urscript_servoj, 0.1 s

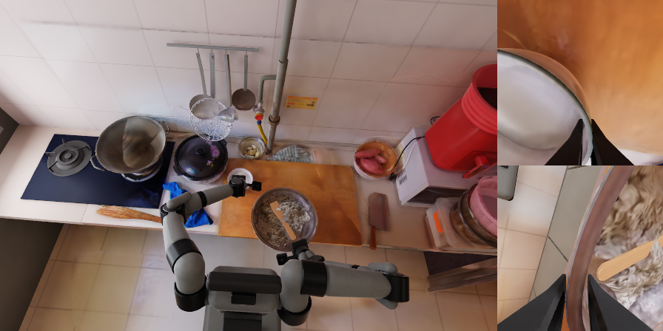R joints -66 84 -120 -130 -26 28 -4, 219 -219 90, 44 16 -88, 83 31 47, 20. L joints -56 22 -73 -87 -5 54 -50, 488 53 83, 15 0 -99, -99 0 -15, 6. Camera -82 -4 1343, 49 1 -87, 5 -100 2
servoj([-1.1445, 1.4647, -2.0947, -2.2686, -0.4502, 0.4853, -0.0658]) # right
rq_move(198) # right
servoj([-0.9726, 0.3908, -1.2756, -1.5186, -0.0796, 0.9496, -0.8796]) # left
rq_move(237) # left

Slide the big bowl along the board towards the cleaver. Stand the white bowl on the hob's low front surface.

servoj([-1.1437, 1.4631, -2.0904, -2.2679, -0.4467, 0.4848, -0.0688]) # right
rq_move(255) # right
servoj([-0.9683, 0.3936, -1.2729, -1.5226, -0.0809, 0.9403, -0.8709]) # left
rq_move(255) # left
